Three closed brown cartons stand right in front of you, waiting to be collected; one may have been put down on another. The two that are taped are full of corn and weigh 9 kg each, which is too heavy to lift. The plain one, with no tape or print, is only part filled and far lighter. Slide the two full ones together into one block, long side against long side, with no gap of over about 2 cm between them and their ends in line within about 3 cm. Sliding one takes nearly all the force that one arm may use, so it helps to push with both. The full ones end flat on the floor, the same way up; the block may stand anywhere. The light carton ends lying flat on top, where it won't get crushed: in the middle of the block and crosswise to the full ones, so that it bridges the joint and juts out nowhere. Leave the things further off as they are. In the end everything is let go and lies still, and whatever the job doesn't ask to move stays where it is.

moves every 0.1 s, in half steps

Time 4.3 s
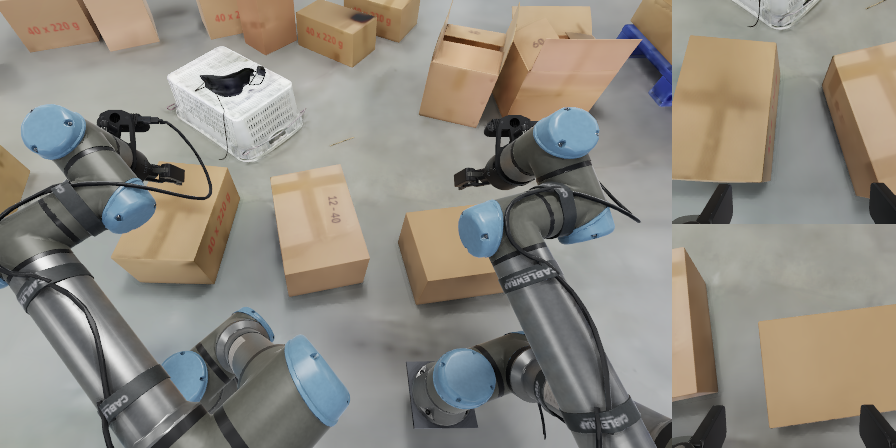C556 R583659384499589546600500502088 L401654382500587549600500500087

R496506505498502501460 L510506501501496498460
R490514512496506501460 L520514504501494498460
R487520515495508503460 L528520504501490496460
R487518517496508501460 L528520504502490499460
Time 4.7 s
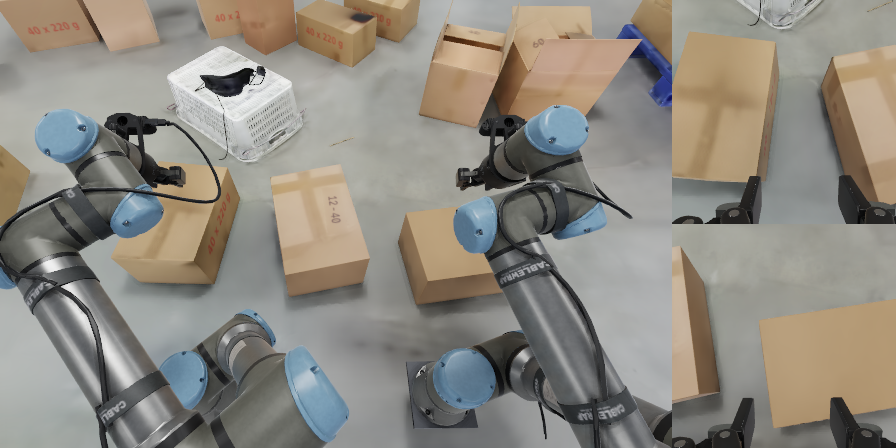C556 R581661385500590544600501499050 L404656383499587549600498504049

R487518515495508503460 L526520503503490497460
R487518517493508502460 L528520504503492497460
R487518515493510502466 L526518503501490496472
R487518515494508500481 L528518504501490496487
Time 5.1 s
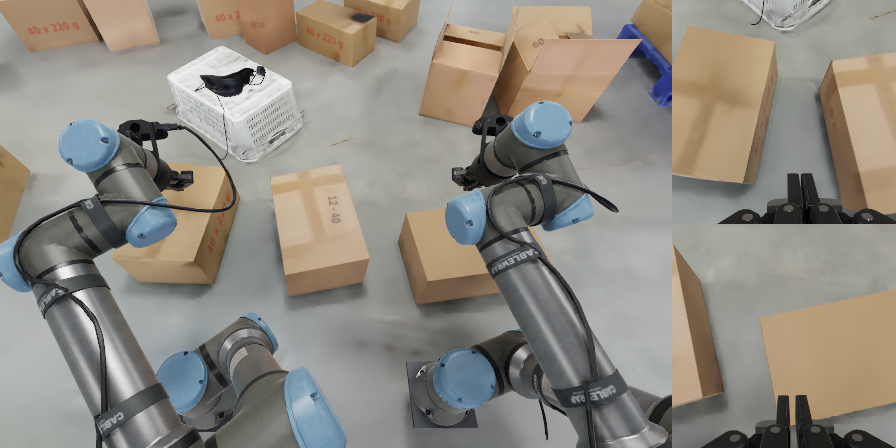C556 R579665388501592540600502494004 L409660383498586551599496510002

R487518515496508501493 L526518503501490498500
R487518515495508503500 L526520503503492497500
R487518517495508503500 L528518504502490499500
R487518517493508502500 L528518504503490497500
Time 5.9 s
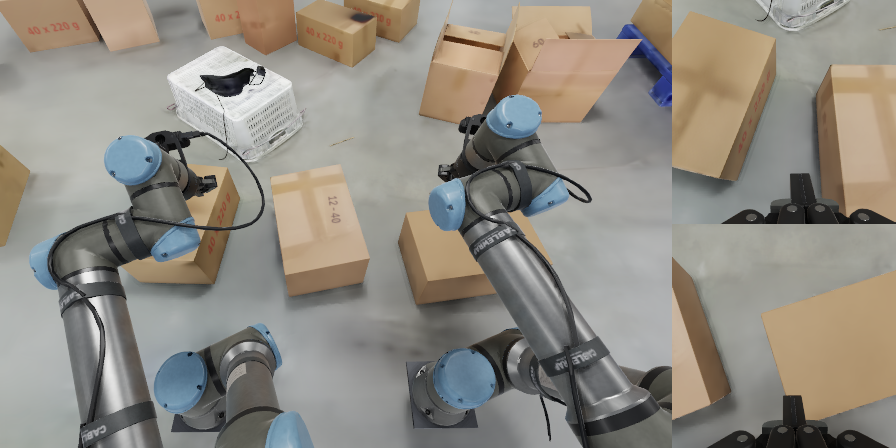C556 R574671393502594533599503484000 L419666385495585552597492523000

R487516517494508500500 L527520506501492496500
R487516517494508500500 L526520505501492498500
R487516515495508503500 L528520504501492498500
R487518515495510503500 L528520504501490496500
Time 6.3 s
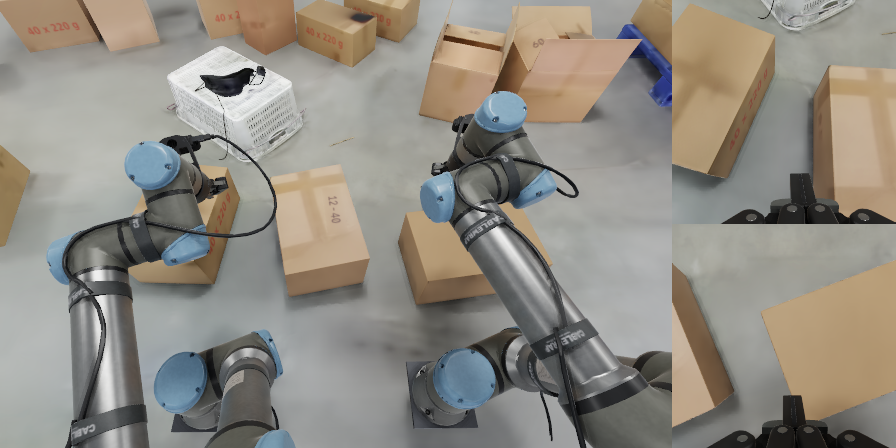C556 R572674396503595530598503479000 L423670385494585553596490528000

R487518517495508503500 L528520504503490497500
R487518517496508501500 L528520504503490497500
R487518517495508503500 L528520504501490496500
R487516517495508503500 L528520504501490496500
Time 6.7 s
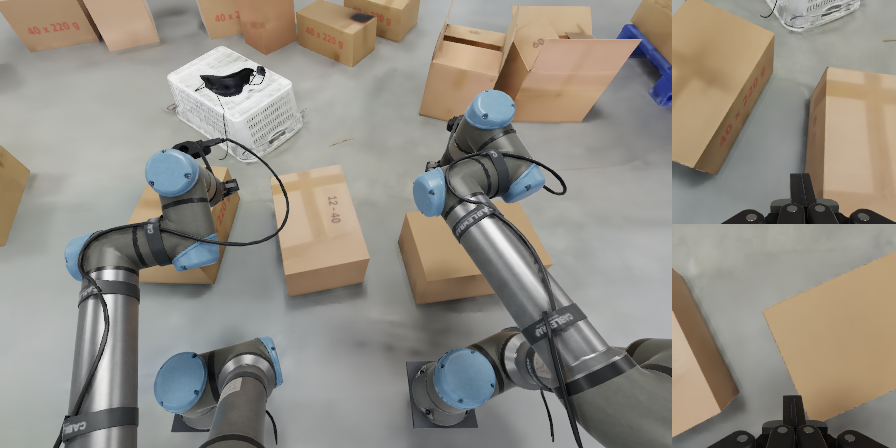C556 R570678399503596526596504474000 L428673386492584553593487533000

R487516517493508502500 L526520505501490496500
R487516517494508500500 L526520505501490498500
R487516517493510502500 L527520506501490496500
R485516516495508503500 L528520504501492496500
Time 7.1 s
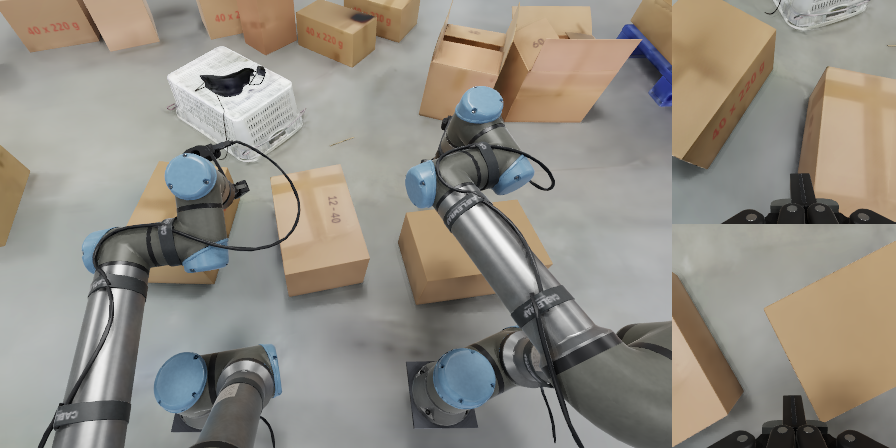C556 R567681402504597522595504468000 L433676387490584554591485539000

R487518515495508503500 L528520504503492497500
R487518515496508501500 L528520504501490498500
R487518517495508503500 L528520504501490498500
R485516516495508503500 L528520504501490496500
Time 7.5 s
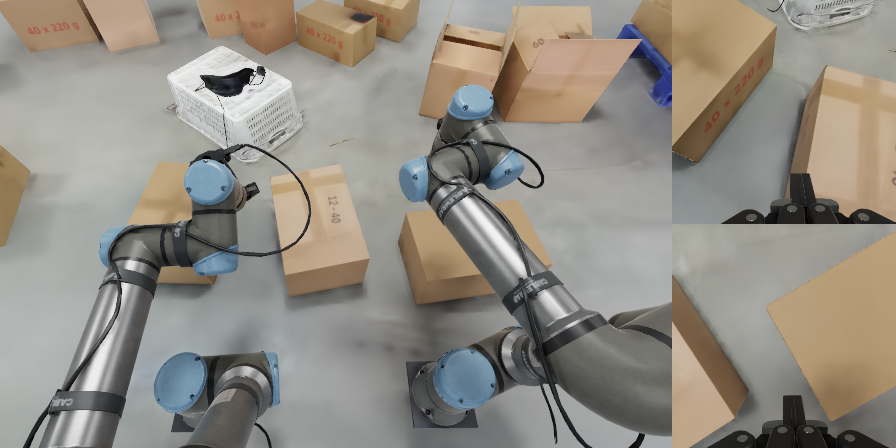C556 R565684404503598519593504464000 L438680388489583554588483544000

R485516516495508503500 L528518504503492497500
R487516517494508500500 L528520504501490496500
R487516517493508502500 L528520504501490498500
R487518517493508502500 L528520504501490496500
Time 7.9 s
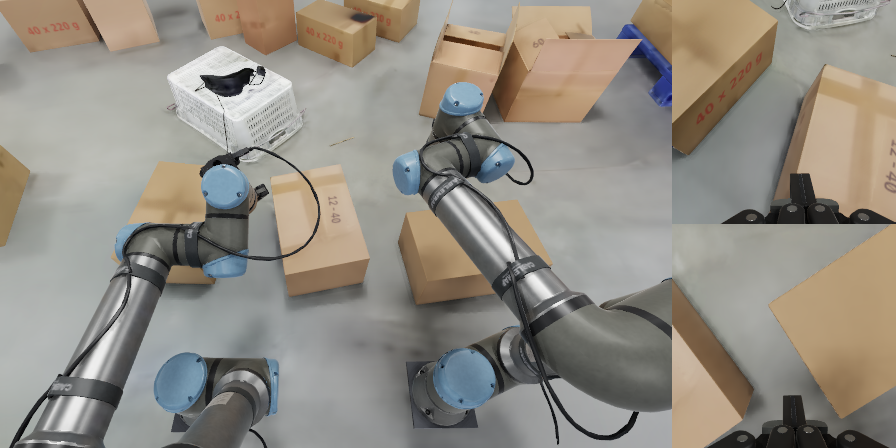C556 R563687407503599515591503459000 L443683388487583554585481549000

R487518517495510503500 L528520504503490497500
R487518517496508501500 L526520503501490496500
R485516516496508501500 L528520504501490498500
R485516516495508503500 L527520506501492498500
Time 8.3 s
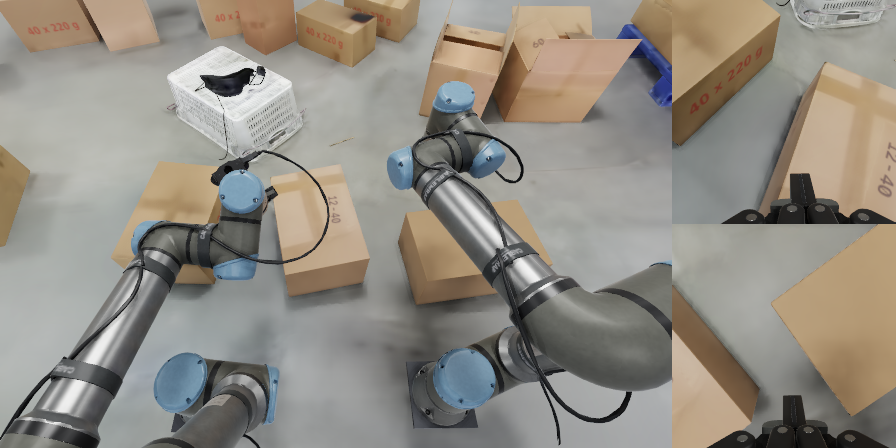C556 R560690410503599512589503454000 L448686389485583554581479554000

R485516516493508502500 L527518506503492497500
R487518517493508502500 L527518506503490497500
R487516517494508500500 L528520504501490496500
R487518515495510503500 L528520504501490496500
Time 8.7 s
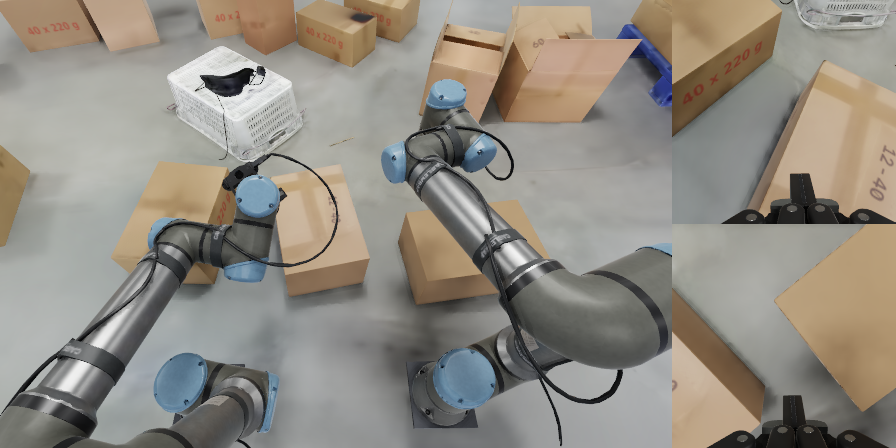C556 R558693413503600508587502450000 L453690390484582554578477558000

R487516517495508503500 L528516504501490496500
R487518517495508503500 L528518504503490497500
R486516519496508501500 L528518504501490498500
R487518515493508502500 L527518506503492497500
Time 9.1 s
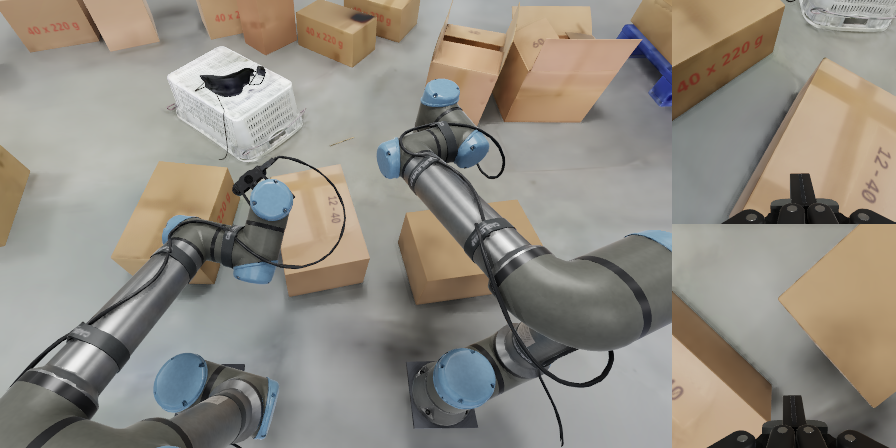C556 R556696415502600505584501446000 L457692390482582554574475562000

R487518517493508502500 L528518504501490498500
R487518515493508502500 L528518504503490497500
R487518517496510501500 L528520504501490498500
R487518517495508503500 L529518506501492496500
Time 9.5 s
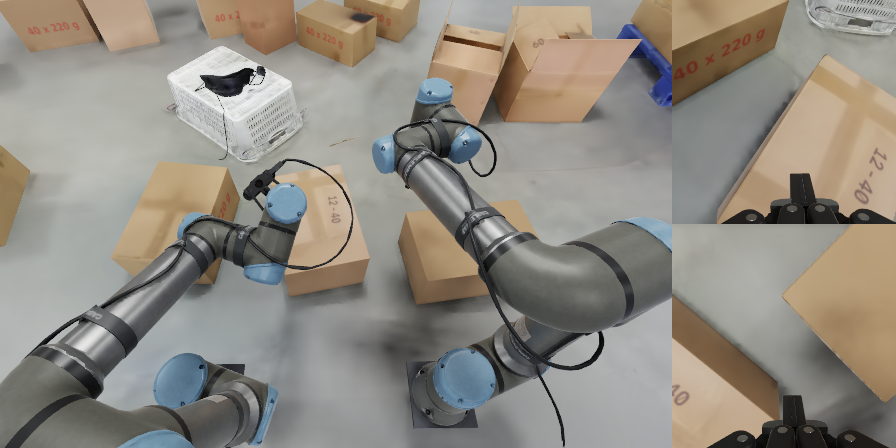C556 R553699418501600501581500442000 L462695391480582554570473566000

R485518516495508503500 L528520504501492496500
R485516516495508503500 L528516504503490497500
R487516517494510500500 L528518504503490497500
R487518517494508500500 L528518504501490498500
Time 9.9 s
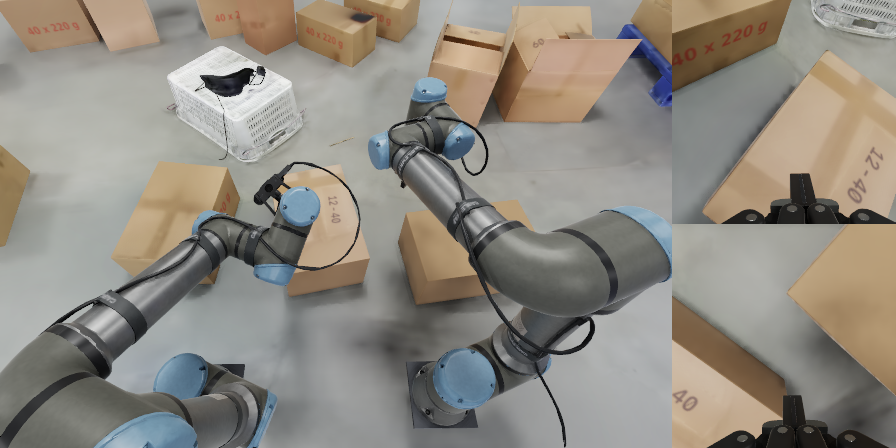C556 R551702421499600498578499438000 L467699392479582554565471570000

R487518517493508502500 L527518506501490496500
R487518515495508503500 L527518506501490496500
R487516517495508503500 L529520506503490497500
R487518515496508501500 L530518505503492497500
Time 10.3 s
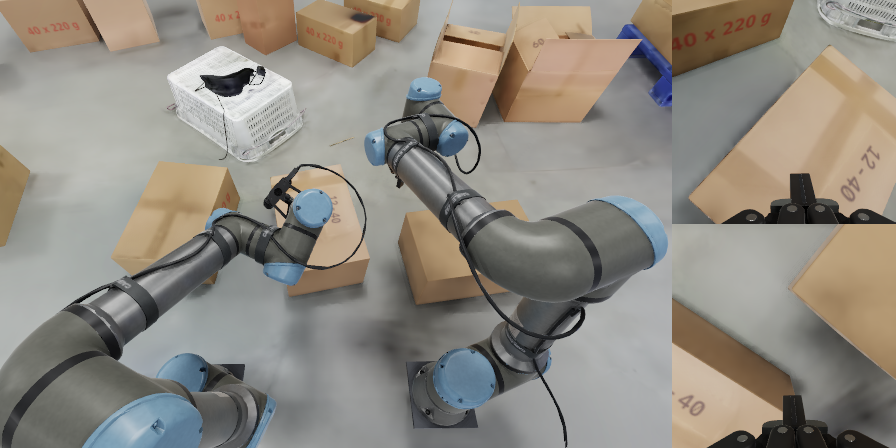C556 R548705424498600494575498434000 L471702392477582553560469574000

R487518517493508502500 L530518505502490499500
R487518517493510502500 L528518504501490496500
R487518517493508502500 L527518506501490496500
R487518517496508501500 L526518503501492496500
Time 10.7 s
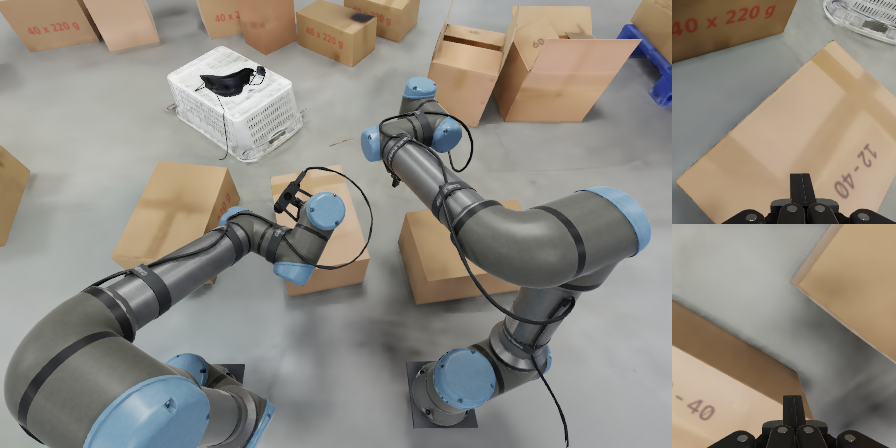C556 R546709427496599490571496430000 L477706393476581553554466577000

R487518515496508501500 L528518504502492499500
R487518517495510503500 L528518504502490499500
R487518517493508502500 L529518506503490497500
R487518517493508502500 L529518506501490496500
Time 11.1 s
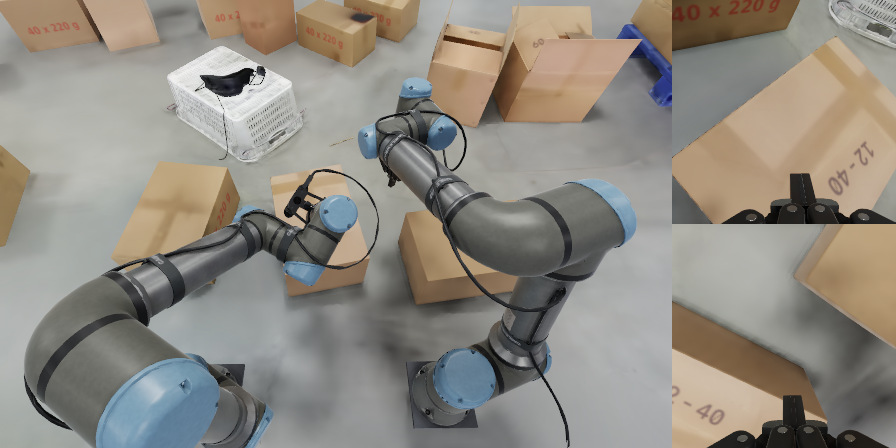C556 R543712430495599487568494427000 L482709394474581552549464580000

R487518515494508500500 L528520504501490496500
R487518515495510503500 L528520504501490496500
R487518517495508503500 L528520504503490497500
R487518517495508503500 L528518504503492497500
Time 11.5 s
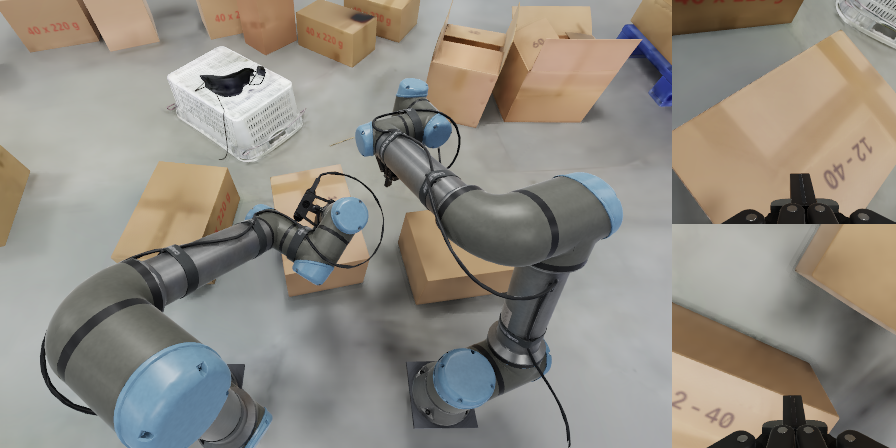C556 R541715432493598484564493424000 L487713395473581552543462582000

R487518517496508501500 L528518504501490498500
R487518515494508500500 L528518504501490498500
R487518515493508502500 L529518506501490498500
R487520517493508502500 L528520504503492497500
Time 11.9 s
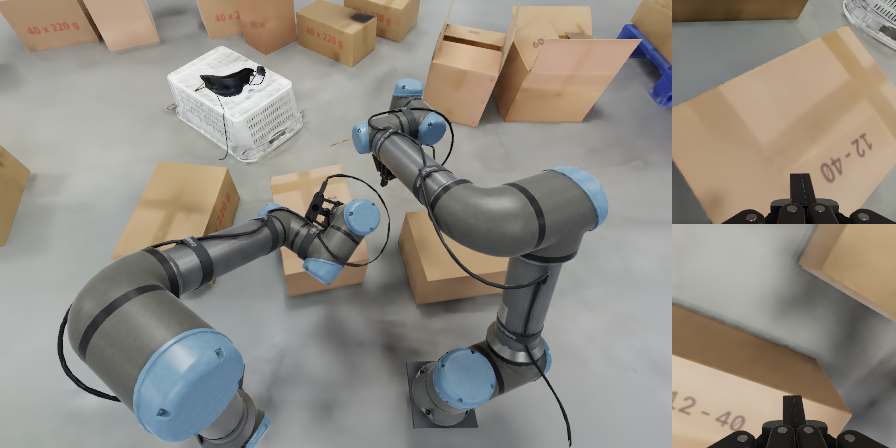C556 R538718435491598481561490421000 L492716395471581551538461584000

R489520516495510503500 L528520504503490497500
R487520517493508502500 L528520504501490496500
R487518517493508502500 L528518504501490496500
R487518517493508502500 L528518504501492496500
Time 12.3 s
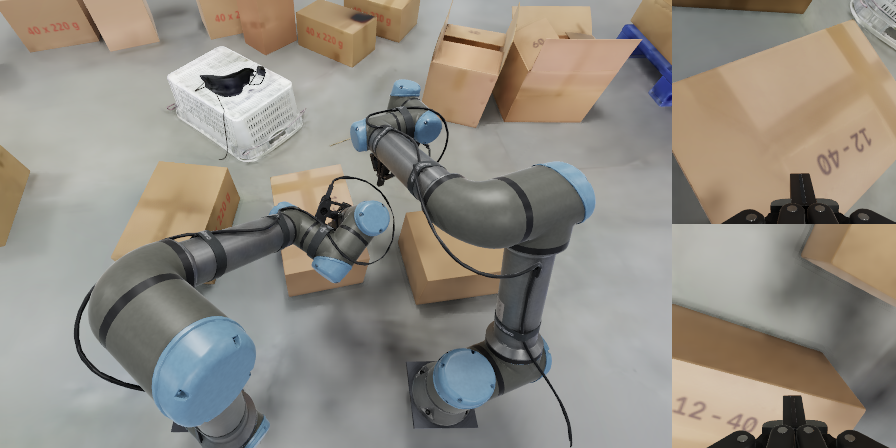C556 R536722438488597478557488418000 L496719396470581550532459586000

R489518516496510501500 L529520502503490497500
R489520516496508501500 L527520506502490499500
R487520517496508501500 L528522504501490498500
R487520517493508502500 L528522504501492498500
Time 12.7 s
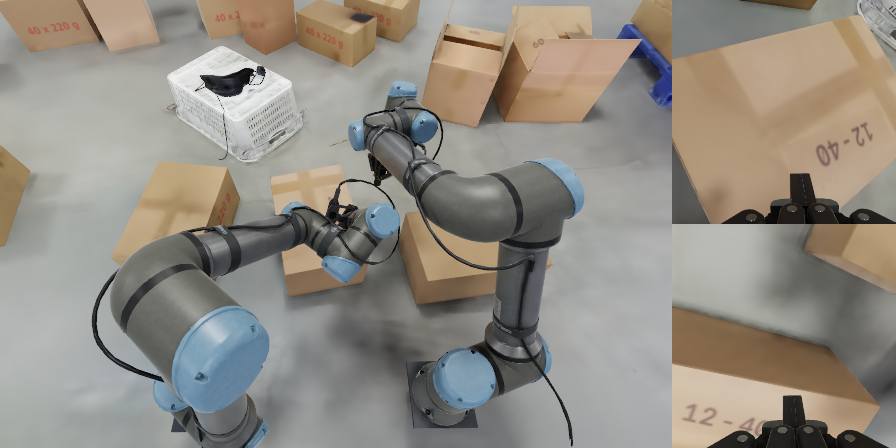C556 R534725441487596475552486416000 L501722397468581549526458587000

R487518515493510502500 L528520504501490496500
R487518515493508502500 L528520504501490496500
R487520515495508503500 L528520504501490496500
R487520515495508503500 L526522503503492497500
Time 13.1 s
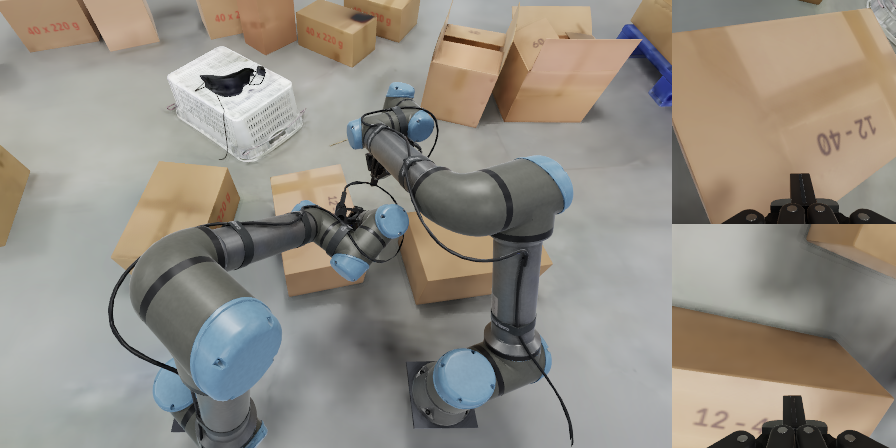C556 R531728443484595473548483414000 L506726397467581548519457588000

R489520516495508503500 L526522503503492497500
R487518517494508500500 L526520503502490499500
R489520516494508500500 L528520504501490498500
R487520515494510500500 L528522504501490498500
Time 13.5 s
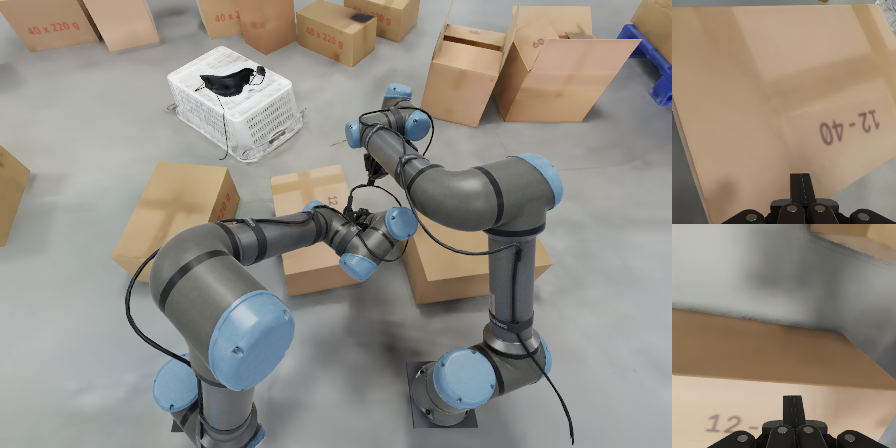C556 R529731446482594470545481413000 L510729398465581547514455588000

R488522513495508503500 L528522504501490496500
R487520517495508503500 L529522502501490496500
R489520516495508503500 L527522502501490496500
R489520518493510502500 L526522503501492496500
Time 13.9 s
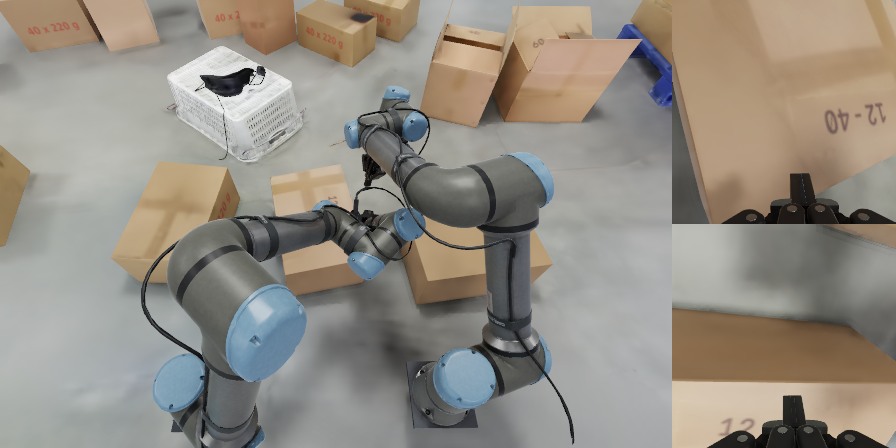C556 R527735449479592468540478411000 L515733399464582545507454588000

R490522514493508502500 L526524503503490497500
R488522513493508502500 L526524503502490499500
R488522513496508501500 L526524503502490499500
R489522516494510500500 L526524503501492498500
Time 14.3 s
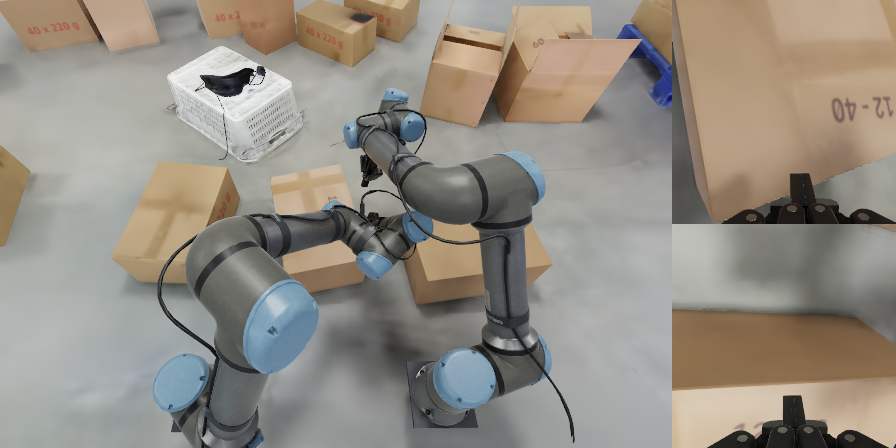C556 R524739451476591466536475410000 L520737399463581544501453588000

R489522516496508501500 L526524503501492496500
R490522514493508502500 L527524502501490496500
R490522514495508503500 L526524503501490496500
R490520514493508502500 L524524503501490496500
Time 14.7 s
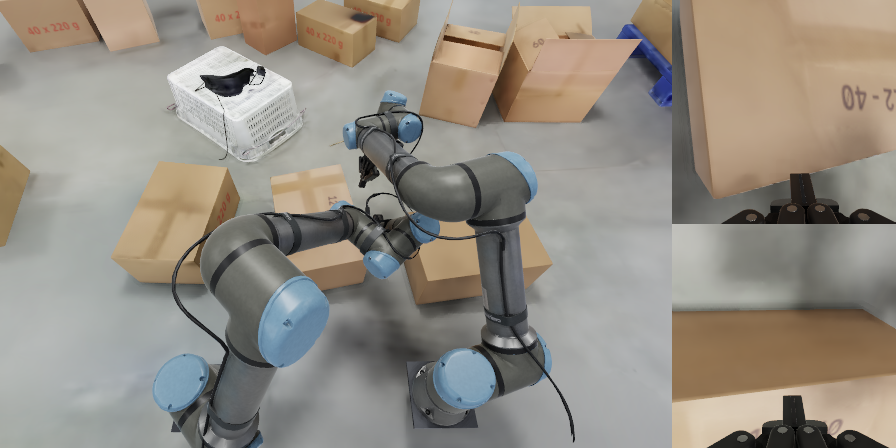C556 R522742454473589464531473409000 L524741400462582543495452587000

R493514508496506501500 L516516501
R496514507496506501500 L513516500501494498500
R496516505498506501500 L513518500500494500500
R496520507498506501500 L514522502501494498500
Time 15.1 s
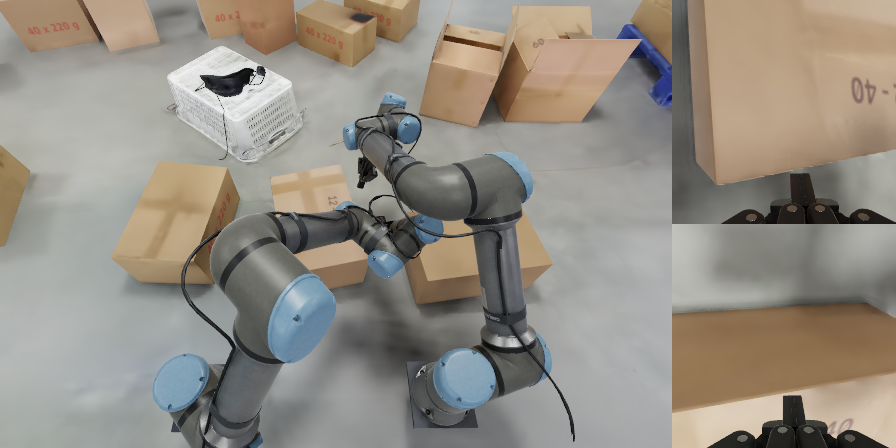C556 R522745455472588463529471409000 L526743400461582542491451587000

R494516507498504501500 L512520501501494498500
R496516505496504501500 L510518501
R496514505496504501500 L510518501501494498500
R498514506496506501500 L511514499
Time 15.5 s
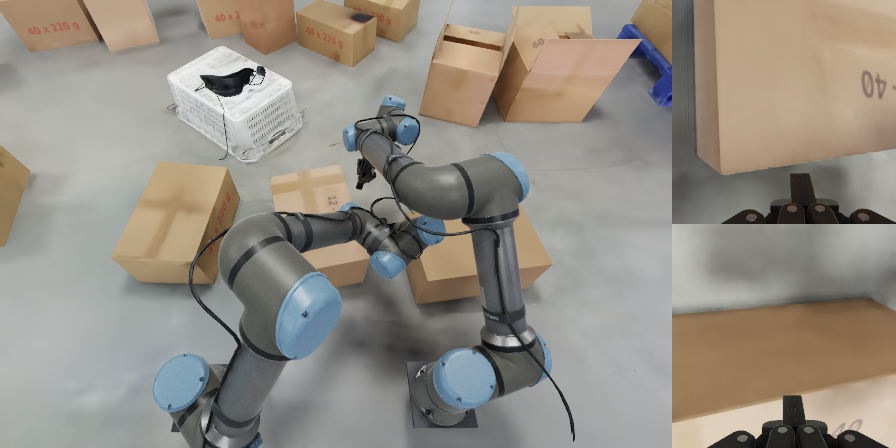C556 R520747456470587462526469409000 L528747401461582541487451586000

R498512506 L510512501502496499500
R498510506 L508512500500496500500
R497510503498502499500 L508512502
R497508503 L506510500500496500500
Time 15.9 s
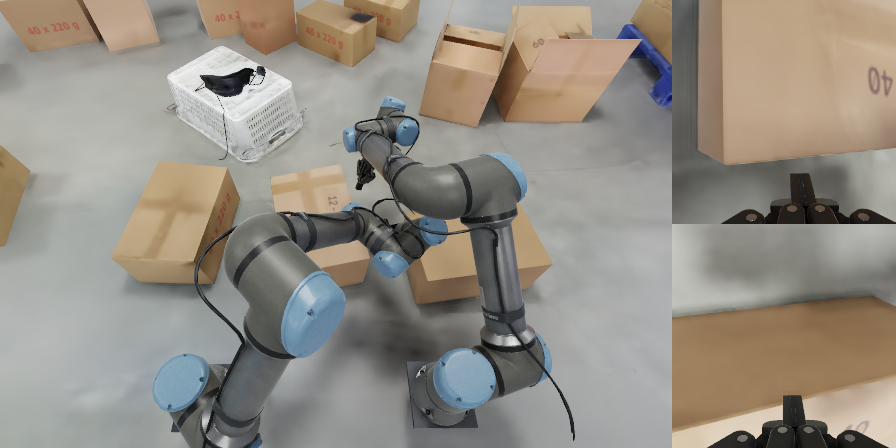C556 R520749456469587461525468409000 L530748401460582540485451586000

R497508503498504501500 L506510500
R498508501 L506510500
R499508502 L506508502501498498500
R499508502 L504508501
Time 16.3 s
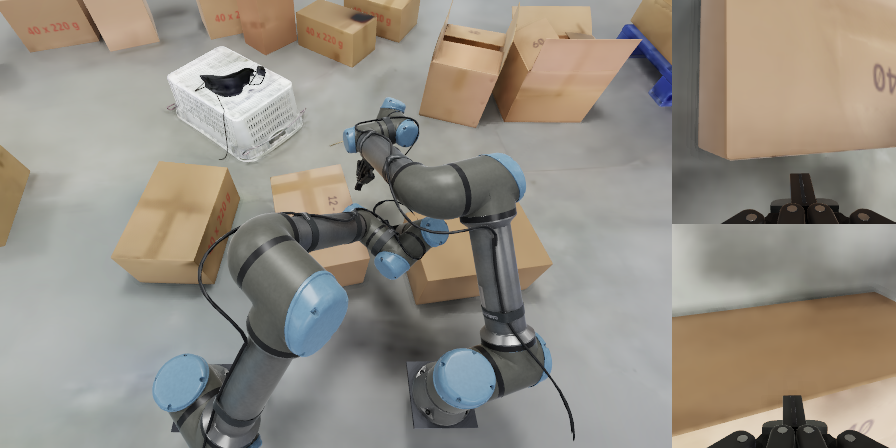C556 R520750457468586461524467409000 L530749401460582540484450585000

R499506502498502499500 L504506499
R499506504 L504508501
R499504502 L504508501500498500500
R499506502499502502500 L506508502
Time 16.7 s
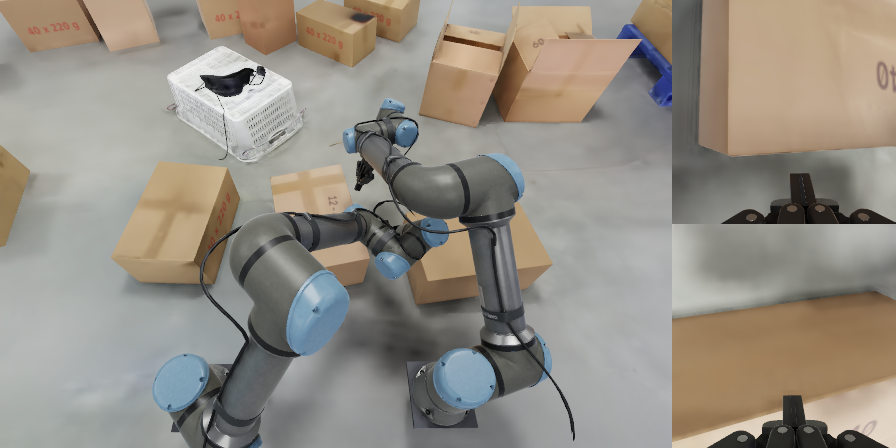C556 R519751457468586461523467409000 L531750401460582540483450585000

R499506502 L504506499
R499508502 L504506499500498500500
R499508502498502499500 L504506499
R499506502 L504508499
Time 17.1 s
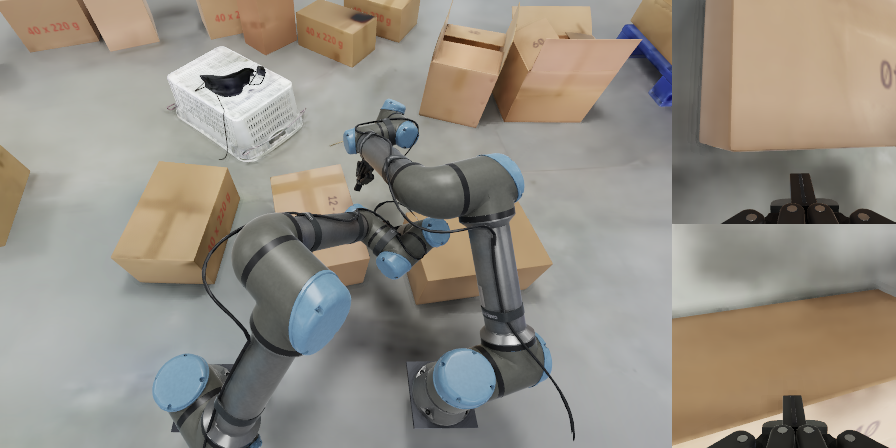C556 R519752457467586461522466408000 L531751401460582540482450585000

R499506502 L504508499501498498500
R499504502 L502506499
R499504502 L502504499
L500504500
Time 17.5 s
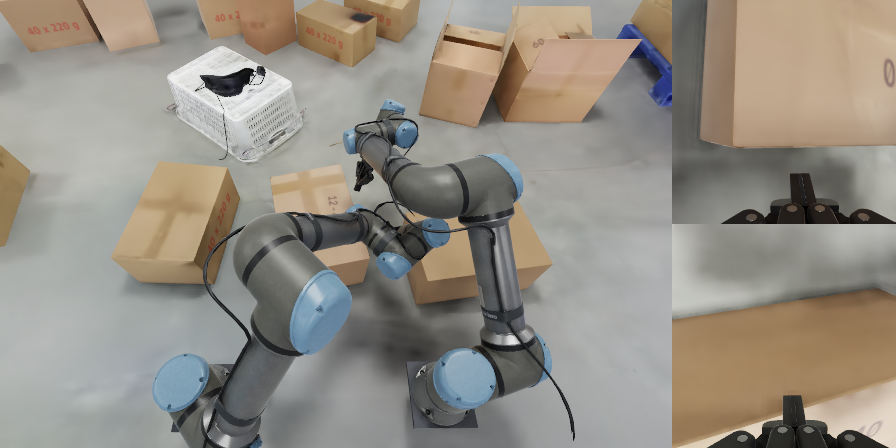C556 R519752457467586460522466408000 L532752401460583540480450584000

hold
hold
hold
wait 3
R500512500 L500512500
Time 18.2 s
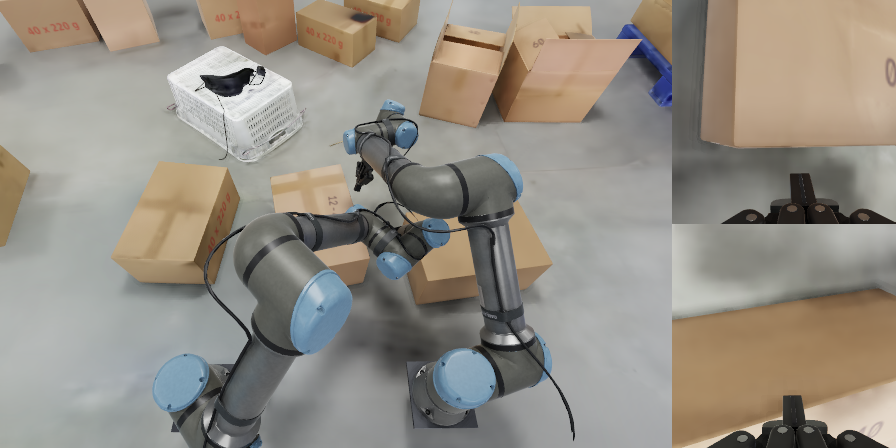C556 R519752458467586460522466408000 L532752401460583540480450584000

R499522498 L499524498
R499532498 L497534497
R497532495 L495536496
R497534497 L497534497
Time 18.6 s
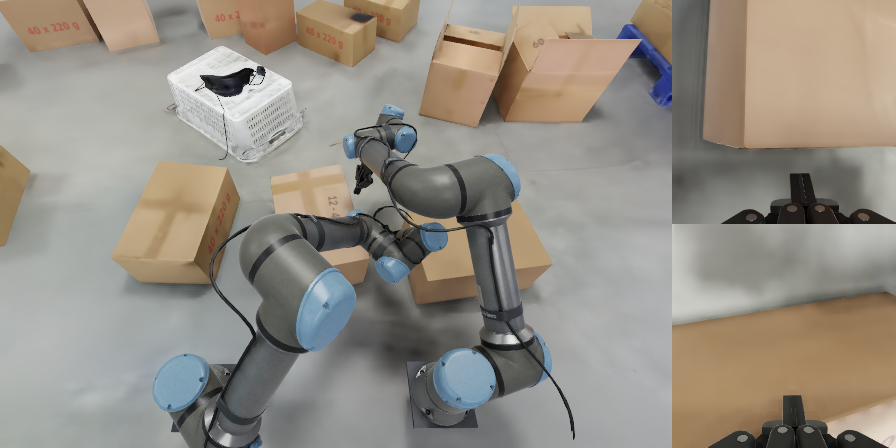C556 R519757457467586461522466408000 L532757401460583540480450584000

R497532495 L497534497
R497530497 L497532497
R497530495 L497532497
R497532497 L497532497
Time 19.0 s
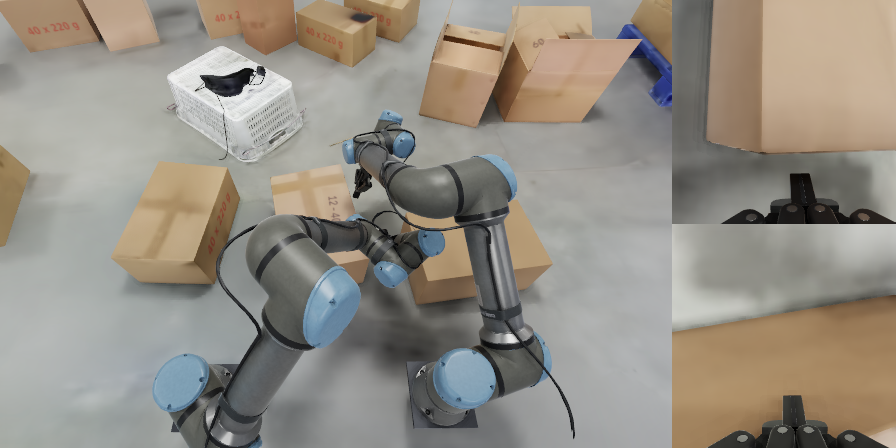C556 R518763457467586461522466408000 L531763401460583540480450584000

R497532495 L497534497
R497532497 L495536496
R497532495 L495536496
R497534495 L495536496
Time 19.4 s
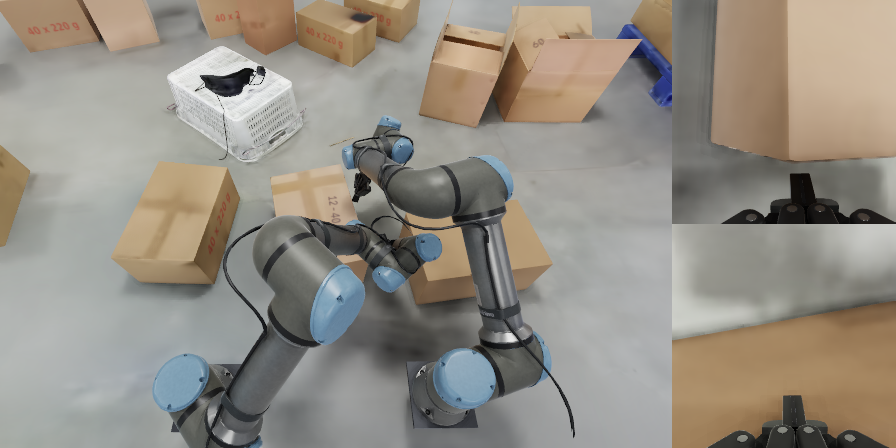C556 R518768457467586461522466408000 L531769400460583540480450584000

R497530495 L496532499
R497530497 L496532499
R497530497498502499500 L496532499
R497534495 L495534496
